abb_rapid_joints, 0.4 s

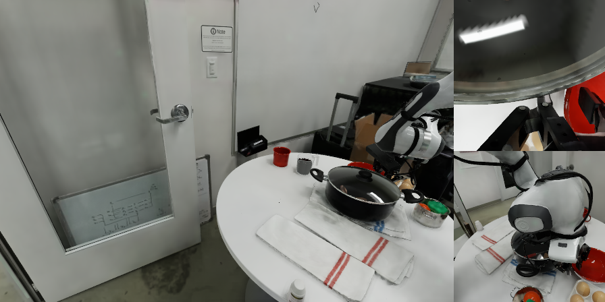R joints -11 68 -12 -93 45 168 57, 590 -297 51, 19 -9 -98, 89 -41 21, 34. Camera 345 714 602, 71 -53 -46, -59 -81 1
MoveAbsJ [-11.3,67.7,-11.6,-93.2,44.9,168.2,56.7], vmax, fine, tool0;
g_MoveTo 33.7;

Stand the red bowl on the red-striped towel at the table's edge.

g_MoveTo 0.2;
